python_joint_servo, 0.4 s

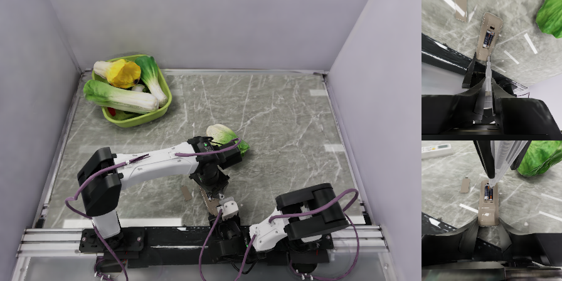R joints 100 100 24 16 68 58, 91 -33 18, 87 37 -32, 39 -92 0, 49. L joints -66 101 81 -65 -1 -108, 119 -29 129, 6 -8 -100, 67 -74 10, 14. Camera -191 19 969, 51 -3 -86, -1 -100 3
right.servo_j([1.751, 1.746, 0.412, 0.277, 1.180, 1.015])
right.gripper.move(0.049)
left.servo_j([-1.157, 1.755, 1.405, -1.133, -0.013, -1.891])
left.gripper.move(0.014)

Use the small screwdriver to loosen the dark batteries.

right.gripper.move(0.038)
left.servo_j([-0.997, 1.784, 1.482, -1.217, 0.213, -1.726])
left.gripper.move(0.000)
